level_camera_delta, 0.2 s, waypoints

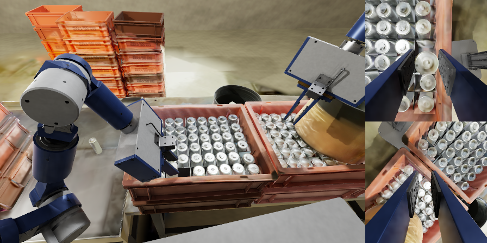R 286 310 323, -25 96 -11, -71 -11 70, 16. L -25 403 237, 44 90 4, 7 1 -100, 31. Base. Head -11 46. Camera 721, 0 71 70, 100 -1 0

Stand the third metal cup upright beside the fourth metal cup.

R500500500500501499499 L501481500499500500494 B500500500 E500499
